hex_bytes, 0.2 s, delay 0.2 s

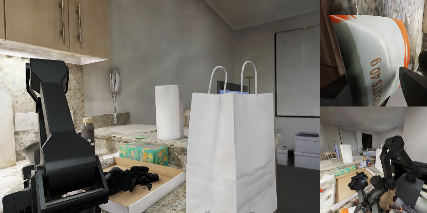R -388 297 603, -64 47 61, -33 -88 33, 36. Camera 326, 0 3 100, 100 2 0

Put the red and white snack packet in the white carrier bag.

7C097B7077FA7F180D991
